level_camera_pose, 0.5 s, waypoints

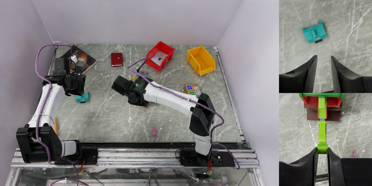R 16 810 447, 10 83 55, 98 1 -19, 18. L -275 803 496, 14 82 55, 97 0 -25, 29. Camera 953, 3 85 52, 100 -3 0
R504703362510583555598501481018 L431701374514582555597500475029

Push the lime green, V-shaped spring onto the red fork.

R504709369513580559597501477000 L431701374514582555597500475030
